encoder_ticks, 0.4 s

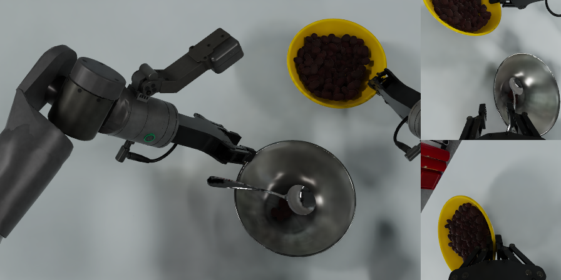R joints 33 50 -60 -79 126 7 -21, 554 -267 65, 68 25 -69, -42 -65 -64, 5. L joints -37 17 47 -73 -36 57 -33, 447 -61 93, 7 -70 -71, -75 -51 42, 31. Camera 122 -16 895, 39 0 -92, -1 -100 0
2427,2615,1367,1153,3482,2131,1809,5,1629,2243,2583,1216,1642,2692,1677,31

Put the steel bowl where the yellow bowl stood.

2427,2615,1367,1153,3482,2131,1809,0,1631,2232,2585,1230,1644,2684,1682,26
